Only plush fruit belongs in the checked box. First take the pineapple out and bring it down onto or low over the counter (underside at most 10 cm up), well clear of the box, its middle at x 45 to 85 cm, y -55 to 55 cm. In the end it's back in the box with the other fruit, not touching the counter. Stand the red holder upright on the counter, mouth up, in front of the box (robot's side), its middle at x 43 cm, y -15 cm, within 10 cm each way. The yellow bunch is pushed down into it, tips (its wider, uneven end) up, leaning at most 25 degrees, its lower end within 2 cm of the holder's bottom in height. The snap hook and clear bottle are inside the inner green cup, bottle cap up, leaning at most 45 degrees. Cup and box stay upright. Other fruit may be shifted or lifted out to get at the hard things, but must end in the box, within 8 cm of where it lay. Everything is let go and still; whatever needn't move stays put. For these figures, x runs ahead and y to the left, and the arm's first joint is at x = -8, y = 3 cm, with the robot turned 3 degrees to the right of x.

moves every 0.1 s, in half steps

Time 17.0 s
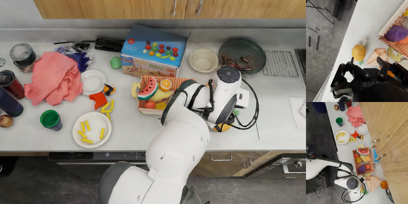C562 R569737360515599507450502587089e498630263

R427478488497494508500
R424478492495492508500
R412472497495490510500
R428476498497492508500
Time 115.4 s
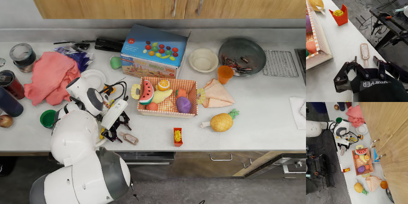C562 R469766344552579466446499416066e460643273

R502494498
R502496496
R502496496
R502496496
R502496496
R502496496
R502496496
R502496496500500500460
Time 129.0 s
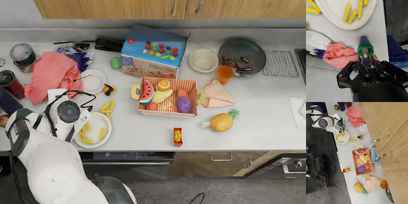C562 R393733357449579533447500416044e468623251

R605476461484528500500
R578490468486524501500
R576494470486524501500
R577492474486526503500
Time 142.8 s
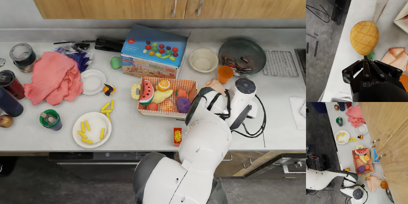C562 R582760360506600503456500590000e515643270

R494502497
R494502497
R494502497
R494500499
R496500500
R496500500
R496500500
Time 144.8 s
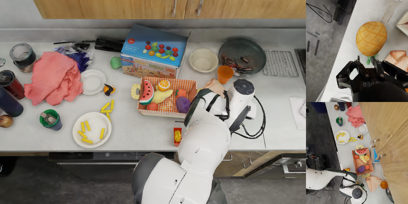C562 R581761357506600501452502588051e514642270

R503490510504484500540
R505488511504486500534
R511486509504490498525
R515482512504492498516
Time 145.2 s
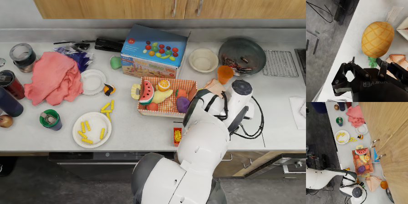C562 R579762357505600501449502586085e514642270

R519478514506494499507
R521476514506494497500
R521478514506496499500
R517484510
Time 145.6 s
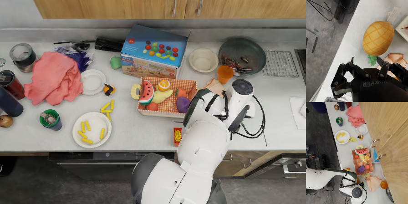C562 R580760358506600503447501585089e514641269

R513492507
R507498507
R501504506
R497506506
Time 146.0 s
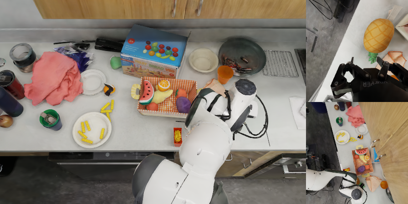C562 R581759358506600504446500584089e514641268

R498506504
R500506504
R502506502
R502506502
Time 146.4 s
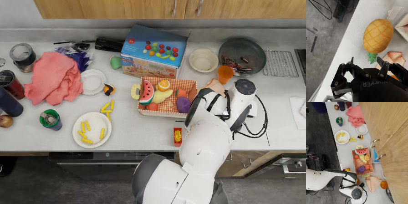C562 R581759358506600504446500584089e514641269

R502504502
hold
hold
hold
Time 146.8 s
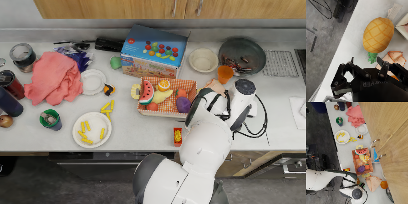C562 R581760359506600504446500584089e515642269

hold
hold
hold
hold
R484494498503508512500
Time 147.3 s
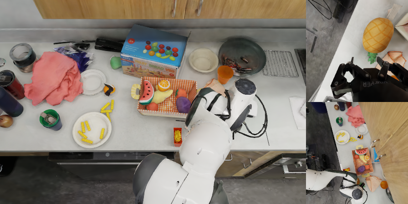C562 R581760359505600504447499585089e515642269

R468490499509516525500
R454484499512522535500
R446478496516524540500
R435474487513518533500
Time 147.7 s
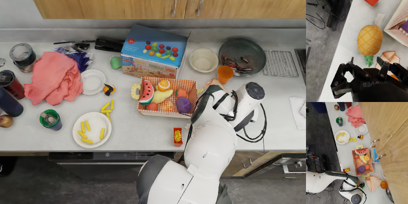C562 R575759360489599510458487590089e517642268

R430474481511512525500
R438480477507506515500
R437488471503502508500
R441496468
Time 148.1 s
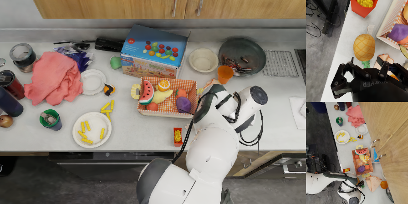C562 R568757359481597513463480591089e517639265

R445500466
R455500469
R466504476
R474506481
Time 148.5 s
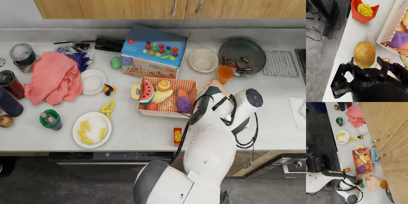C562 R563759357479597513464480591089e516637264

R478510484503502494500
R479512486503502494500
R481512488
R481510488
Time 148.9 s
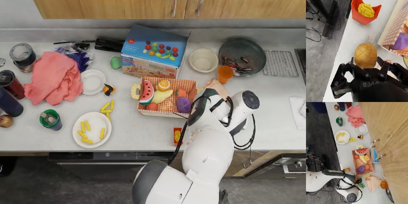C562 R562761356479597513464480591089e515637264

R485506490
R489502491
R491498491
R491498491
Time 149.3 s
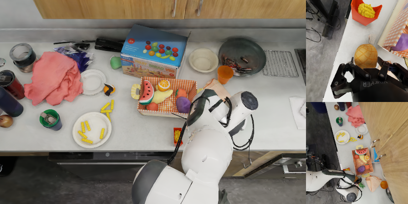C562 R561762356479597513464480591089e515637264

R491498491
R491496491
R491494491
R495494493
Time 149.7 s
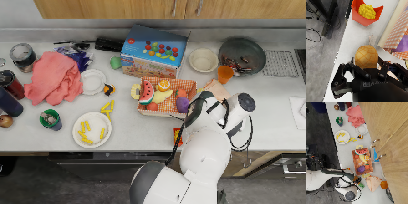C562 R560762356481597514464480591089e514636263

R498496496
hold
hold
R504502502
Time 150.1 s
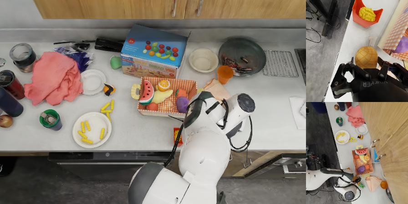C562 R560761355481597514464480591089e513635262

R504502502
R504502502
R504502502
R504502502
R504502502
R504502502
R502502504
R502502504
R502502504500500500460
R502502504500500500460
R502502504500500500460
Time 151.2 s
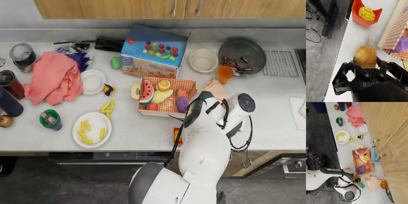C562 R559761355481597515464479591075e513635262

R502504500500500500460
R502506500500498500460
R502506500500498500460
R502506500500498500460
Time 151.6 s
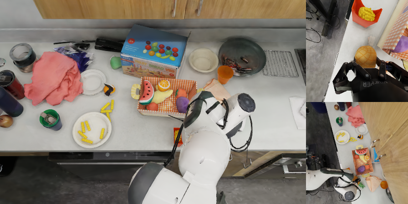C562 R560761355481597515464479591073e513635262

R502504500
R502504500
R502504500
R502504500
R502504500
R502504500
R502504500
R502504500
R502504500
R502504500
R502504500
R502504500
R502504500
R502504500
R502504500
R502504500
R502504500
R509476493
R514450485
R516418480
R517392474498498498490
R501360476496496496490
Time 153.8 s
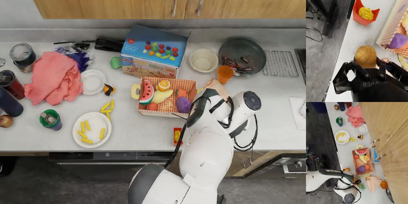C562 R563754355482597515463479591073e512633260

R484340480495494491490
R454336495493494485490
R429342509490494481490
R410384519490494481490
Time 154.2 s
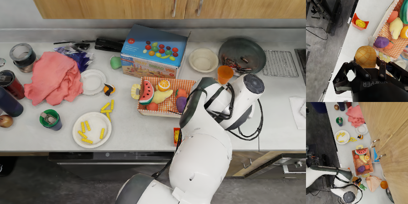C562 R559734357487598512458483589073e507627255

R401422524490496481490
R403456524492498483490
R433476509493500487490
R437482509493500489490
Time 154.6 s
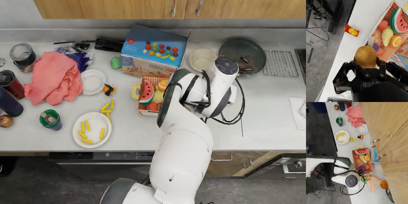C562 R546728363494599509454489588073e501625254

R436482513495500487490
R425482522493498485490
R438482518495500487490
R431482525497500488490
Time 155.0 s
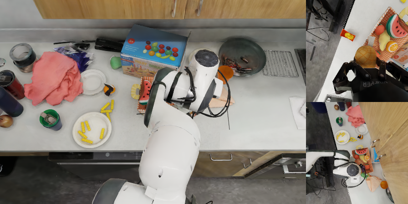C562 R536728367499600506452494587073e498625255

R433484529497500488490
R426486536495498485490
R443488528497500488490
R443504530497500490490
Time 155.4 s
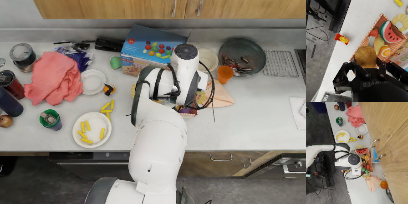C562 R526728372504600505450497586073e495626258

R447520531497500492490
R455522527497500492490
R458538532499502494490
R462546532501502494490
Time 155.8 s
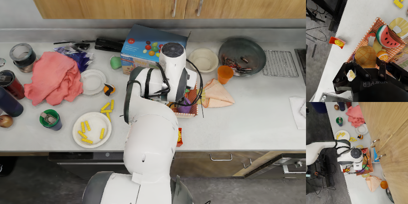C562 R519734376506600503449500586073e493629262

R475536528
R484538520
R488534517
R491520511
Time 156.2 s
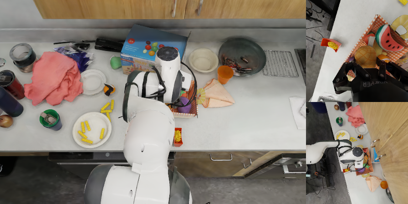C562 R517743379506600503449500586073e493633267

R493518507
R493512505
R496510504
R496502504
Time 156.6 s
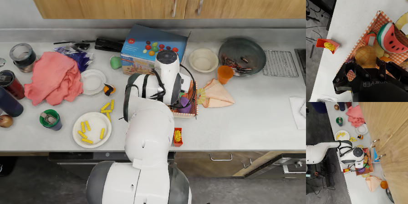C562 R517748379506600503449500586073e493634269

R494500501
R494500501
R494502499
R494504499
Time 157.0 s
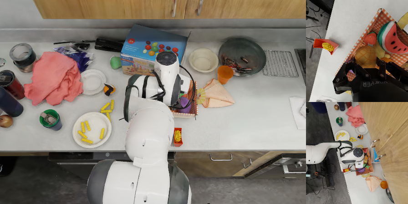C562 R517750380506600503449500586073e493635270

R494508497
R494504497
R496502496
R496498496
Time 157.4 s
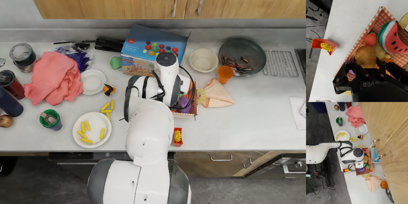C562 R517751380506600504449500586073e493636270

R496498496
R496496496
R496496496
R497496494
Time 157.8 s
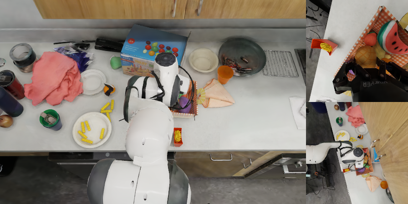C562 R517751380507600504449500586073e493636270

R497496494
R497494494
R497494494
R497494494
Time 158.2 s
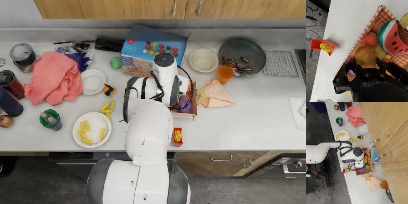C562 R517751380508600504450500587073e493636270

R497492492
R497492494
R497494494
R498494496
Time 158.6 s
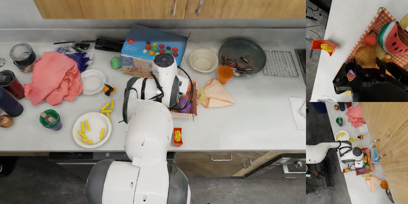C562 R516751380508600504450500587073e492635270

R498496498
hold
hold
hold
hold
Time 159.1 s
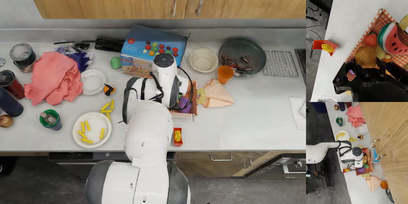C562 R516750379508600504450500587073e492635269

R500500502498500500516
R500500502498500500516
R500500502498500500516
R500500502498500500510
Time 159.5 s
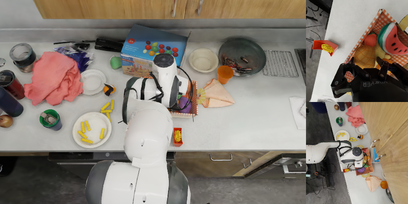C562 R516750379508600504450500586088e492635269

hold
hold
hold
hold
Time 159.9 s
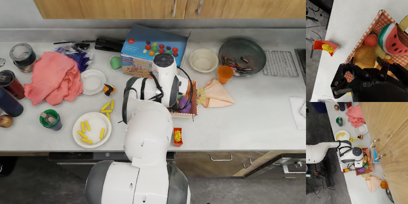C562 R516750379508600504450501586089e492635269

R502500504
R502502504
R502504502
R502504502
R502504502
R502504502
R502504502
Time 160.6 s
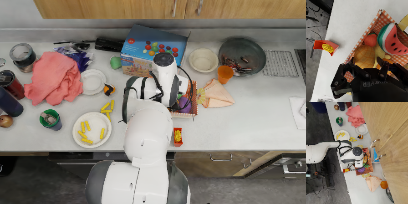C562 R516750379508600503450501586089e492635270

R502502502
hold
hold
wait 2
R498462496
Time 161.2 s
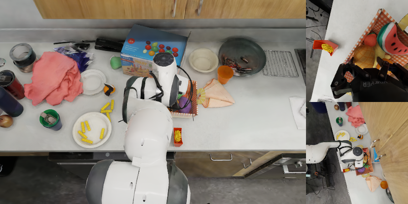C562 R516750380508600503450501586089e492635269

R495426491
R494396463506500501500
R491376433510500501500
R489376394514500501500
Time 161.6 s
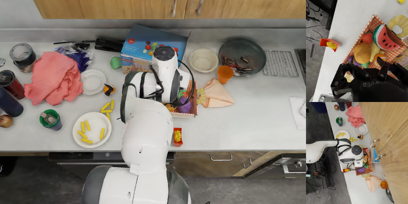C562 R516738379508599507450498587089e492630264

R486384364516500502500
R486422380512498501500
R485428376516498502500
R485430374518498500500
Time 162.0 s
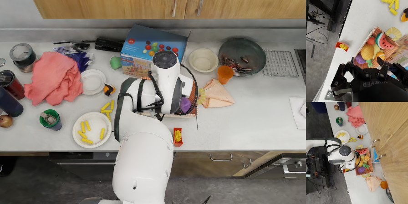C562 R516724366508599511451494587089e490620247

R489450398516496500500
R490466425512496501500
R491484451510496501500
R493498471506496501500
